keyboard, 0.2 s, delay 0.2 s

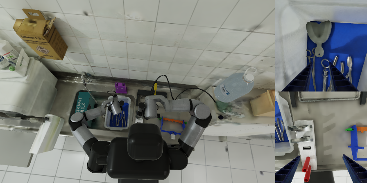R 84 1027 204, 1 100 8, 99 0 -12, 92. L -196 1253 311, -13 97 19, 99 12 3, 38. Camera 1326, 1 93 37, 100 -1 0

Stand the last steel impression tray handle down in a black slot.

L> f1 w4 i2 q1 j1
